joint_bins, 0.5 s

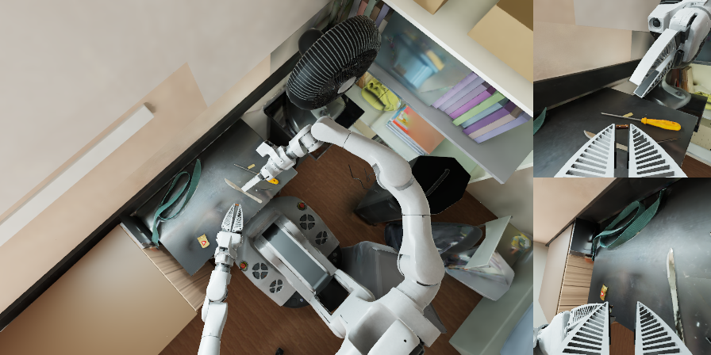R joints 8 -46 -100 -61 137 -63 10, 625 -53 152, 19 79 -59, 15 -61 -78, 33. L joints -13 67 135 -110 -77 -19 -7, 596 39 116, 56 -77 -30, -80 -59 3, 15. Camera 415 35 1300, 15 -15 -98, -70 -71 0

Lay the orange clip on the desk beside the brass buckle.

128 128 128 128 128 128 128 72 103 143 133 112 115 170 133 26
